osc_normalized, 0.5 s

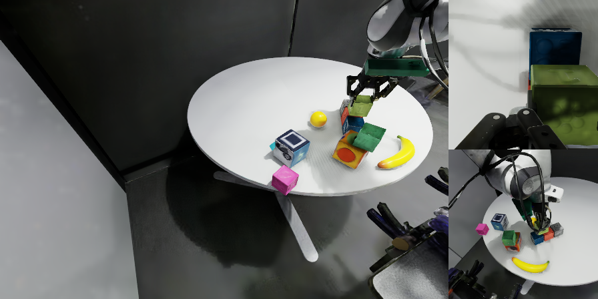R 567 -125 109, 0 0 -100, 66 75 0, 50. Camera 217 516 524, 66 -24 -71, -42 -90 -8

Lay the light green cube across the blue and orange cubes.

[0.002, -0.002, -0.018, 0.000, 0.000, 0.000, 0.78]
